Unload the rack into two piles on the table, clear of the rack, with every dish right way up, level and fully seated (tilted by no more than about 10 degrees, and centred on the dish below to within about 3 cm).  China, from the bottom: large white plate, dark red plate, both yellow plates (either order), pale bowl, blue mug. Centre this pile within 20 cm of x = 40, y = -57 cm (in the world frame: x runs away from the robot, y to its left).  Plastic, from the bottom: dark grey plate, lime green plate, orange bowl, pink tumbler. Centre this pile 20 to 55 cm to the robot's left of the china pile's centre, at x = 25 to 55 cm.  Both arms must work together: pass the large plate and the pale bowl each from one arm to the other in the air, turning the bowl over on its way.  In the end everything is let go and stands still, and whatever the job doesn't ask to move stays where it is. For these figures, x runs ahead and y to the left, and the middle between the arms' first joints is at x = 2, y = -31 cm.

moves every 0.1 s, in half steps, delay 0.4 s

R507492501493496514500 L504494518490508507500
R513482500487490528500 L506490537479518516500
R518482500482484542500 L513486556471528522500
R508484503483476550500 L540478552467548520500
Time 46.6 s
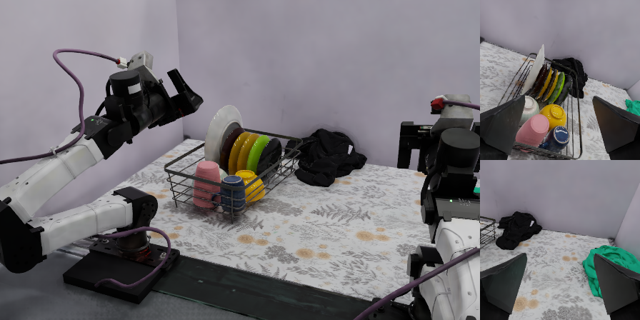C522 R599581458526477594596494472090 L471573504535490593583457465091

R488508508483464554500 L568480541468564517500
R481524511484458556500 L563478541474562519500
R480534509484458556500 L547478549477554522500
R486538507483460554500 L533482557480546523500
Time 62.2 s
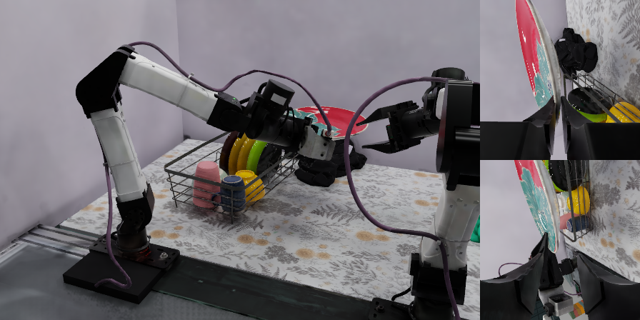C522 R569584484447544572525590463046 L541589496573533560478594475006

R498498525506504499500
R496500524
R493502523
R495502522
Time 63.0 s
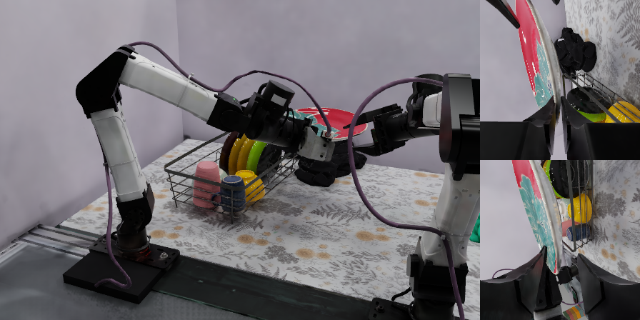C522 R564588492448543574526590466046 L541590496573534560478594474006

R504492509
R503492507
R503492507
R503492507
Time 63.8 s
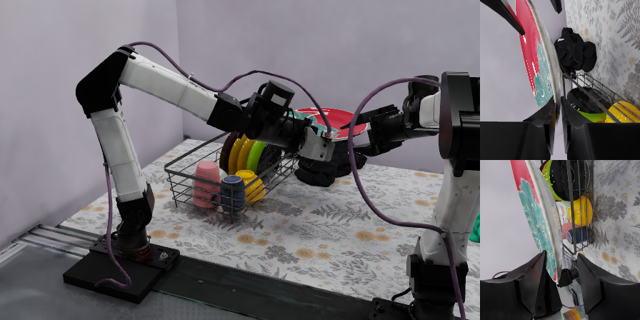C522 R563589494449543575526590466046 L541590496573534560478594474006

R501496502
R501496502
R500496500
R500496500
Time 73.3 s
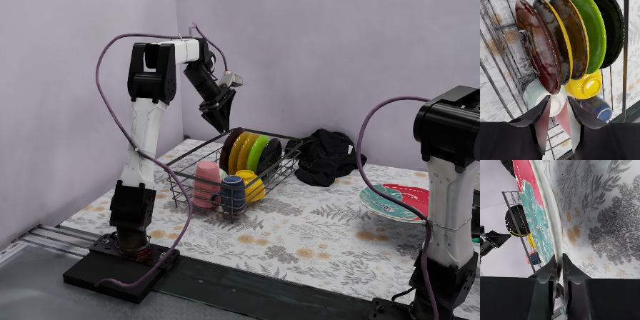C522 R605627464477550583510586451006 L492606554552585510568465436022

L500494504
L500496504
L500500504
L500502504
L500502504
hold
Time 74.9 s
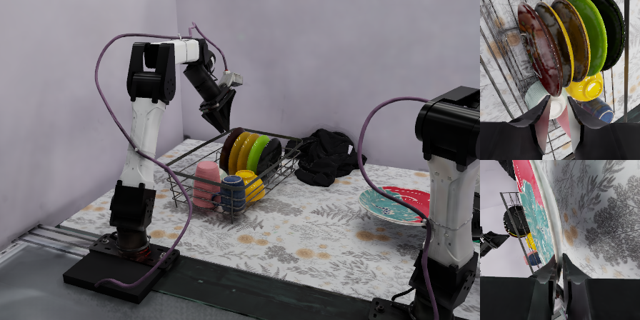C522 R605630464477551583510586450006 L492608555553584512569466436022

R508522503505496491495 L514512502
R508514503506496493495 L517516503
R505508502504498494495 L520520504
R504506500505498496495 L520524506
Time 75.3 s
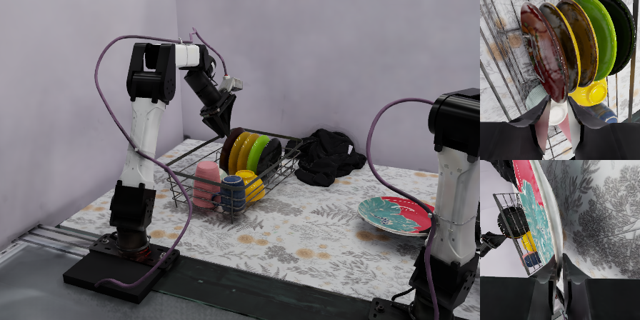C522 R605636463476552582509586449006 L493611556553584513570466437022

R502506499 L520526506
R502506499 L516522506
R500506500 L513522505
R499504498 L513522505
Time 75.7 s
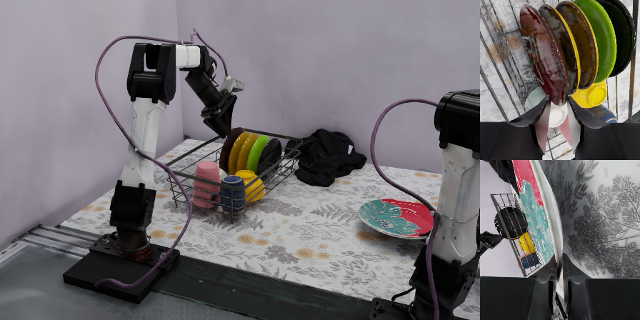C522 R605638464477551583511586450006 L494611556553584513569466437022

L515522504
L513522505
R497498499 L513522505
R496498500 L513520505
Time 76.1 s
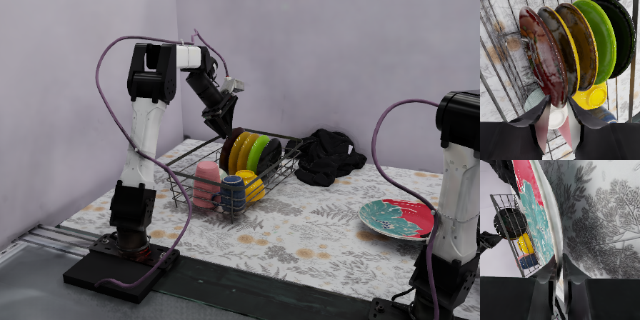C522 R606638464478551583512586451006 L494612556553583514569466437022

R496498500 L513520505
R496496500 L513520505
R496496500 L513520505
R496496500 L512520503
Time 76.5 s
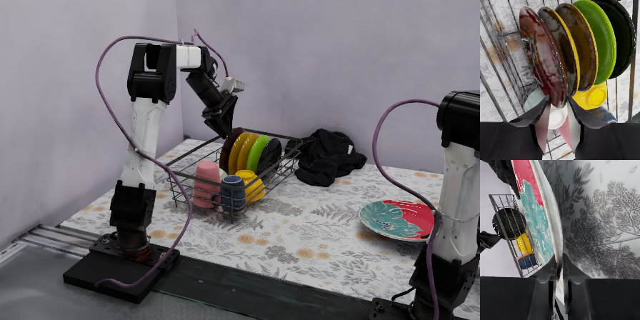C522 R606639464478551583513586451006 L494612556553583514570466437022

R496496502 L511520504
R496498502 L511520506
L513520505
L511520504
L512520503
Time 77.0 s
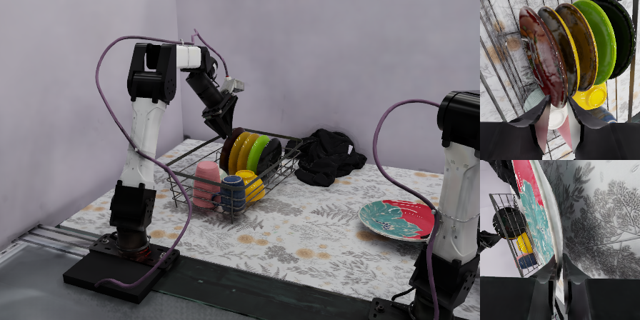C522 R606639464478551583513586451006 L494612556553583514570466437022

L509512500
L507504497
L504498494
L493492490
L493494490
L495498489
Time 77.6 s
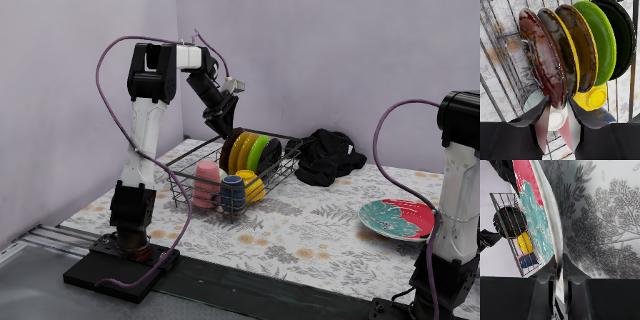C522 R606638464477550583513586451006 L495612556553583514569466436022

L498502490
L500508491
L500504491
L500506491
L501510493
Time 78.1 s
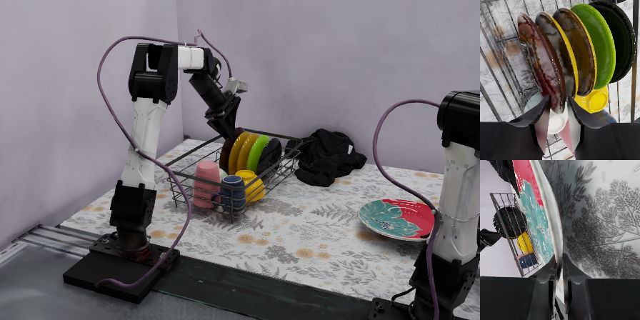C522 R606638464478550584513586452006 L496613556553584515569468435022

L501510493494500501500
L500506491494500501500
L498504492494500501500
L496504491494500501500
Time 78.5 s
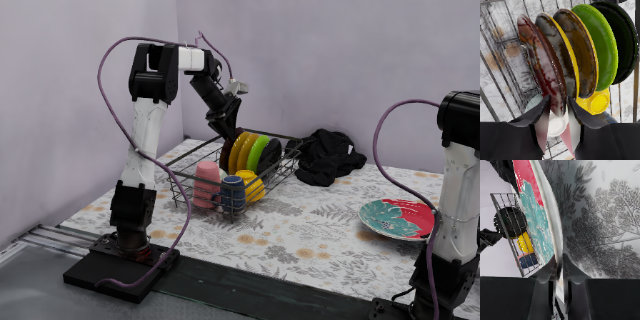C522 R606638464478550584513586451006 L497614557553583515569468435022

L496504491494500501500
L496504491492500502500
L496504491492500502500
L496502491494500501500
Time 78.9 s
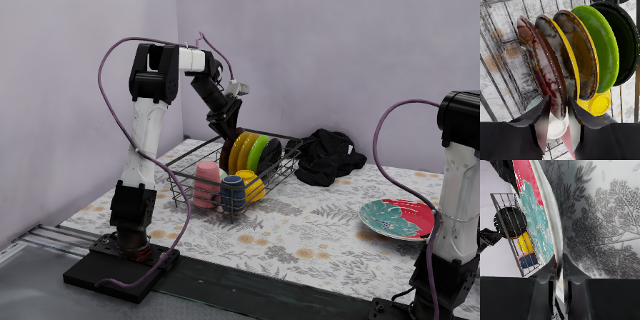C522 R606638464478550584513586451006 L497615557553583516569469435022

L497498493
L498492496
L499490498
L500490500
L501490502
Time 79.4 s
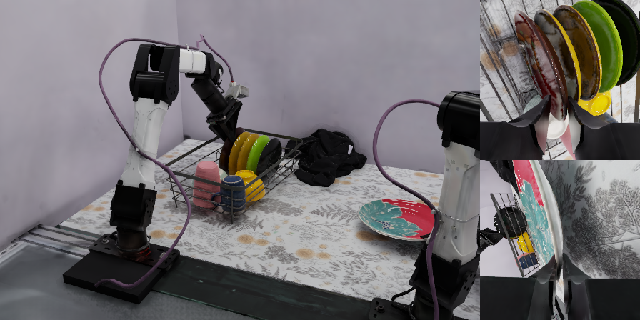C522 R606638464478550584513586451006 L497616556552584513569467436022

L502490504
L502490504
L502492504
L501494502
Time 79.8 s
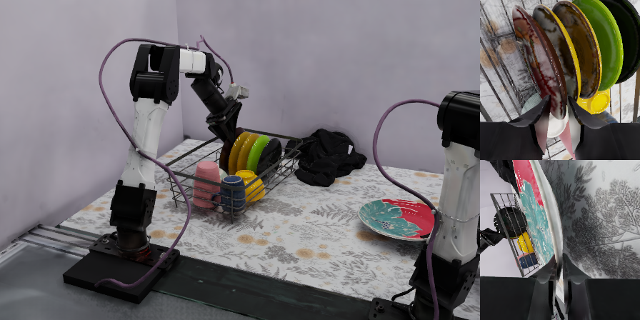C522 R606638464478550584513586451006 L497616555552585512569467436022

L501494502
L500494500
R500496500498500501521 L502494499502500499478
R499492503497500499521 L502496499500500500478
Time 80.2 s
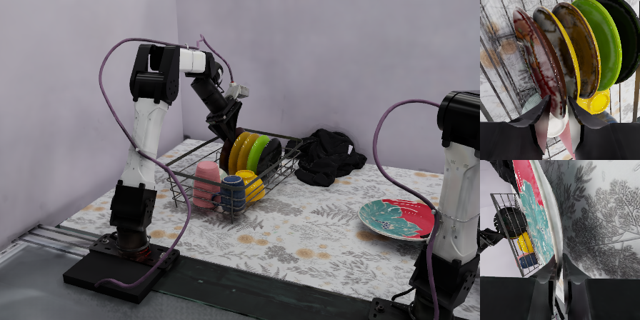C522 R606638464478550584513586451006 L497616555552584512569467436022

R502490499489500496518 L501496502502500499487
R507494497479502492500 L499496503502500499495
R510492489467504491500 L500470500504500498495
R513498481457506489500 L503444496507500497495
R515500466454506486500 L504414494514502493495
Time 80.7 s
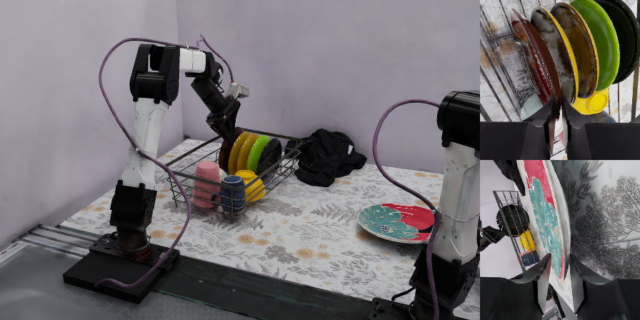C522 R605637464476548584513588453025 L497616555553584512569466436007

R515502456456506485500 L503394492523504487495
R512510455459506488500 L501398493525502486495
R512498450471504485500 L501380488534506482495
R516486449480502481500 L505370487542508476495
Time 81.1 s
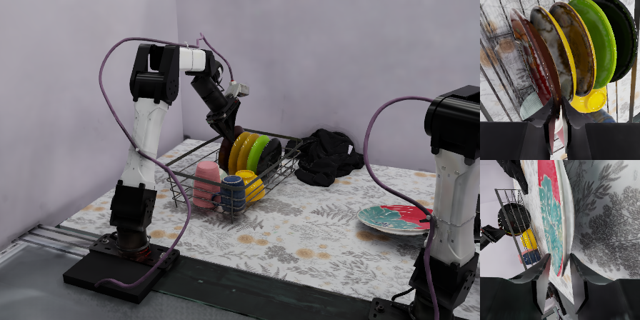C522 R606631465476552582516586451026 L497614555553584512569466436007

R522466452494498472500 L506368484548510475495
R522450463504494467500 L508370483552514474495
R515448471511488466500 L520390482552520478495
R511450475514486469500 L534414482551526481495
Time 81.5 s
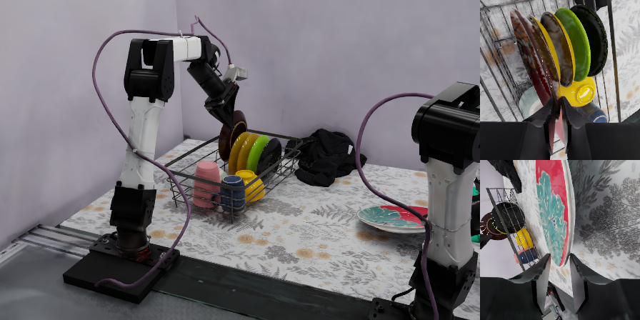C522 R606627462478559578520581445026 L497601553556581519567469433007

R509452481516486468500 L553448475549532491495
R510452484520486467500 L567470469547538498495
R510456489521486464500 L582482462549542501495
R514458491522486463500 L581486465553540504495
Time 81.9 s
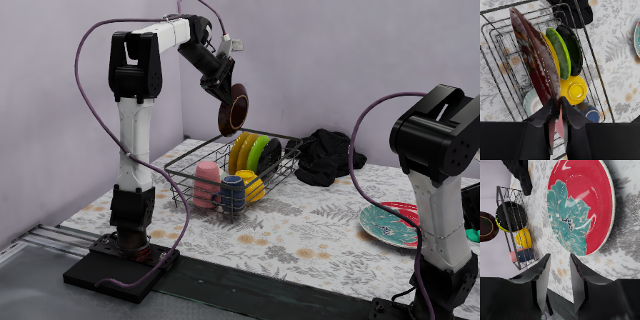C522 R610618459484554583532582453026 L496584548562571531563477426007

R514468493524488462500 L575492472554534503495
R518472496526490461500 L573494477555530505495
R518486496516494468500 L576496482554528503495
R514504496505500478500 L578496483554528501495
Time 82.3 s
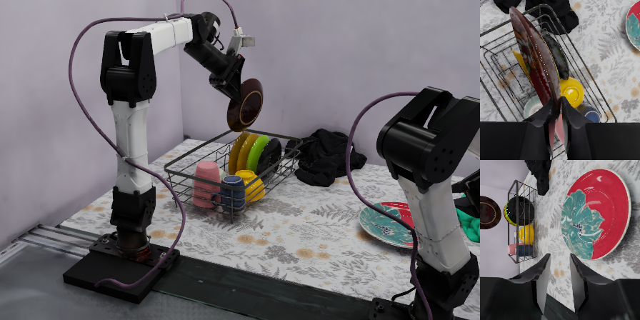C522 R611608458484540590549583472026 L505581540569566531549490413007

R511520495495504489500 L577500486553526500495
R511526495490508493500 L577500486553524500495
R511528495488510497500 L577498486552524498495
R513530494488510497500 L580496487552522498495
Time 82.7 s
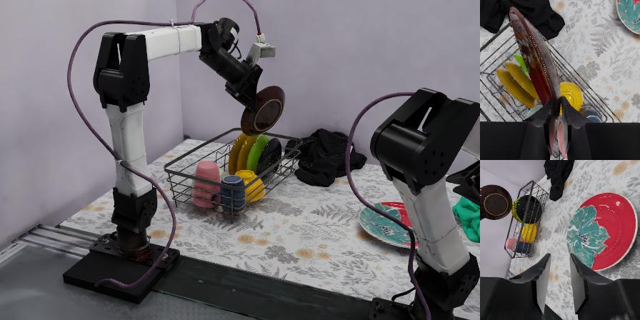C522 R612601458482527595562578490026 L515584530570565529532507406007

R513530494486510498500 L582496486551522496495
R513526494487510500500 L582498486548520495495
R511524495487510501500 L582500486548520493495
R509518496490508502500 L583502488548520493495
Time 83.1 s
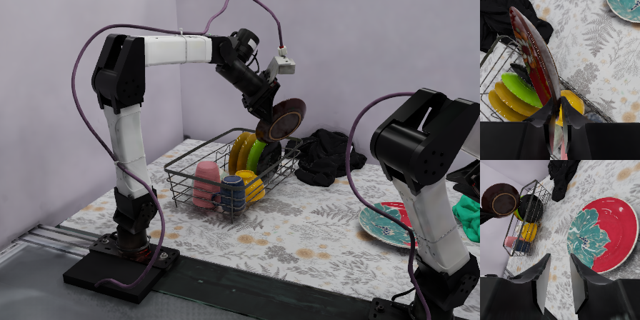C522 R612601458481524595565576494026 L525590522571565527516522404007

R506512499492506502500 L585508489546520494495
R504508500 L589514487544520495495
R501502502 L589520487544520495495
L588524485542518496495
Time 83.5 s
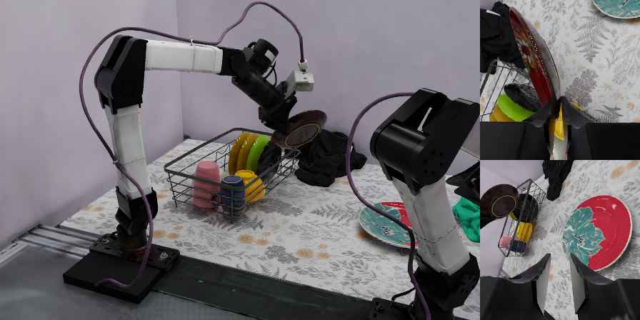C522 R613603457483528595566574490026 L534594514572564526502536407007

L588522485541518494495
L590518484541518494495
L590518484542520491495
L588520481542520491495
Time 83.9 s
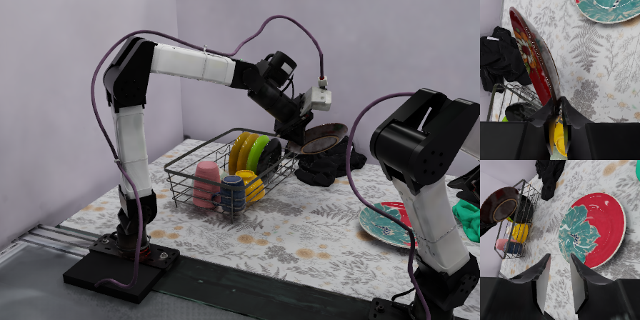C522 R613604457486531594565574485026 L544599508573564525488548413007

L588520481542520491495
L587520479540520492495
L589520478540520492495
L589516478542522491495
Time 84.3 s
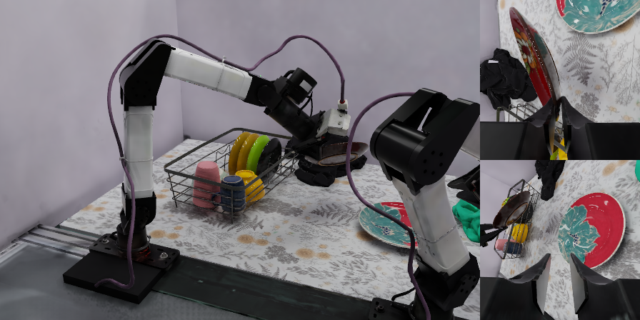C522 R613604457486531594565574485026 L554606501573564523474558422007

L594510478543522489495
L598500478544524486495
L603492479545524483495
L603486479545526483495
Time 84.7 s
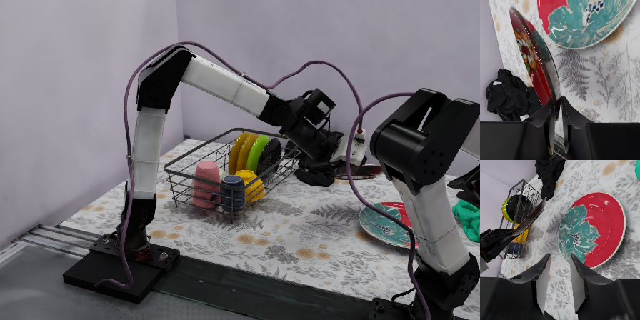C522 R613604457486531594565574485026 L563615494572565522461565435007

L584472492535518481495
L576474493534516482495
L571474496531514481495
L573476495533514480495
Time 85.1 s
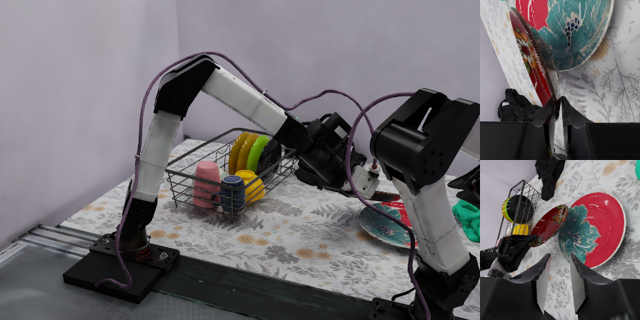C522 R613604457486531594565575485026 L572624487572567520448570451007

L565476496527510483495
L556476496525510482495
L551472500522506481495
L551470505519506480495
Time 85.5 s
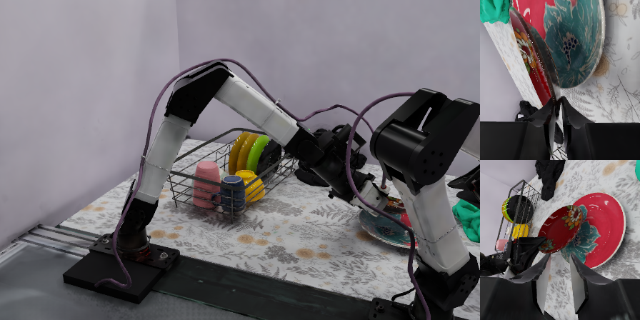C522 R614604457486531594565574485026 L578628484572566519442573465007

L551472505519504480495
L550474503518504481495
L547472502517504479495
L547472500517504479495
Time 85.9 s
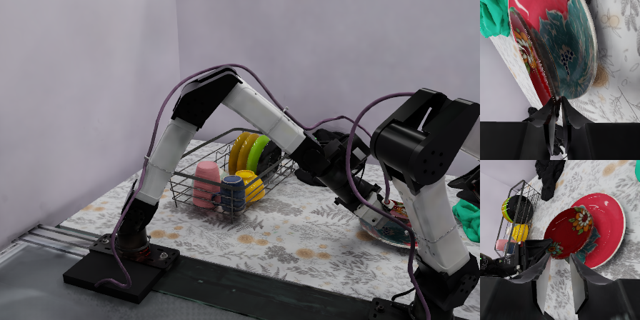C522 R614604457486531594565574485026 L582631481572567518438574475007

L546468503515502480495
L543464507512500479495
L541462507512498479495
L537458509510498478495
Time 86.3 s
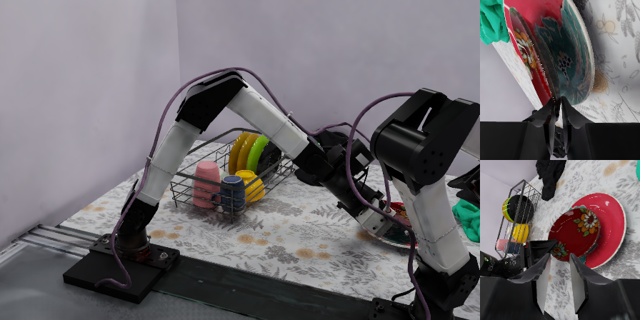C522 R613604457486531594565574486026 L583633480572567518436574480007

L537458509510496478495
L537460509510496478495
L535462508508498479495
L528468507505498482495
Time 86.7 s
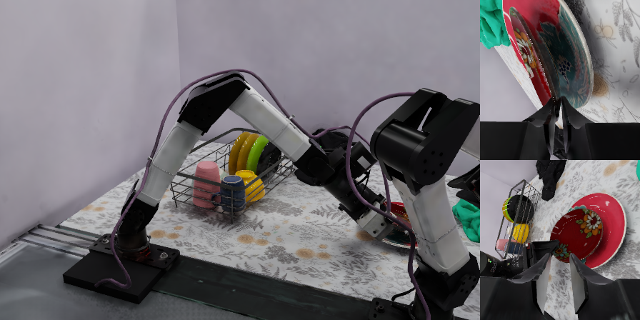C522 R613604457486531594565574486026 L584634480572567518436574482007

L520476504502498486495
L512484503502498490495
L507490501501500493495
L504496498
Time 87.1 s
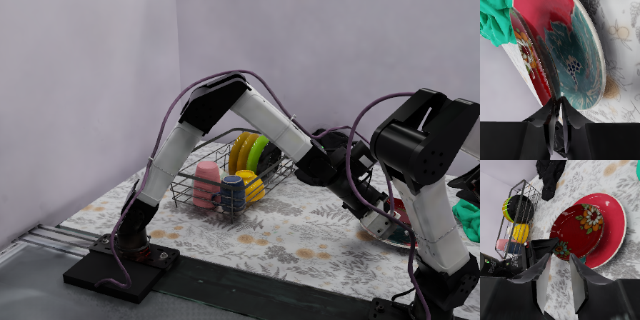C522 R613604457486531594565574486026 L587631480575563520439578484007

hold
L496506497
L496508497
L495508498
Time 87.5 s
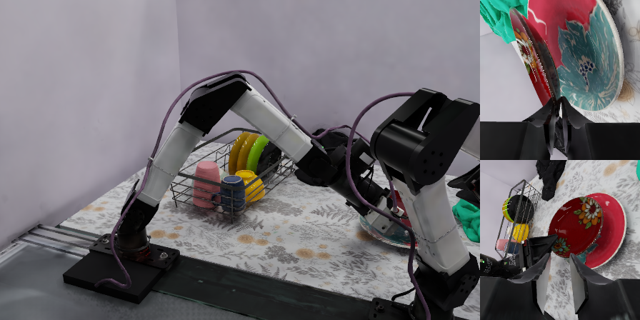C522 R613604457486531594565574486026 L589629481578558522444581485007

L496506497
L496508497
L496506500
L497506499
L497506499
L497526499
L500540500502502499495
L500552500
L498544501
L500534500503502496495
L504518500501502493495
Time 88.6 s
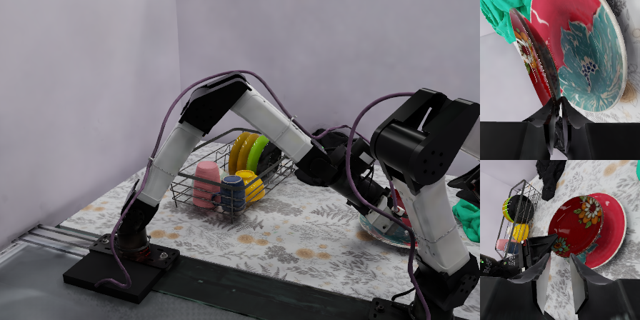C522 R613604457486531594565574486026 L590628481579557522445582485007

L507512501502500490495
L505516502501500493495
L503520501
L501522502503500496495
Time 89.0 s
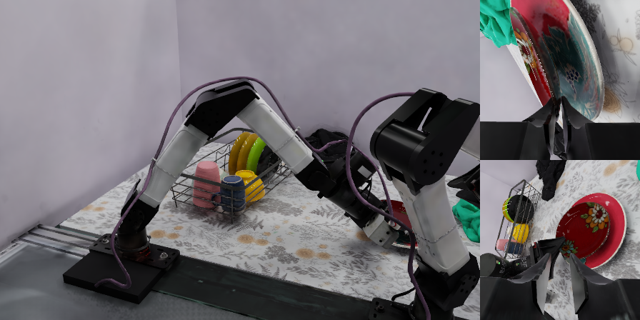C522 R613604457486531594565574486026 L589636481578558522443581486007

L501522502
L499516503
L498510501
L496504502
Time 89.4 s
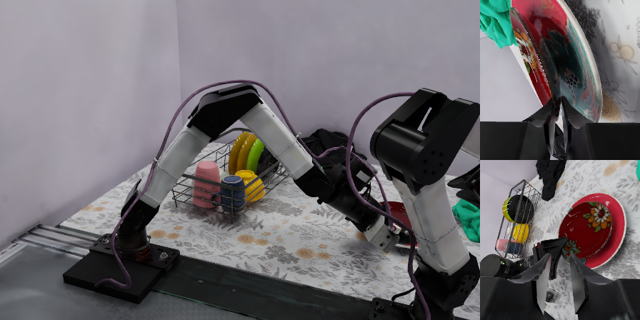C522 R613604457486531594565574486026 L590638481580556522446583487007

hold
L496504502
L496504502
L496504502
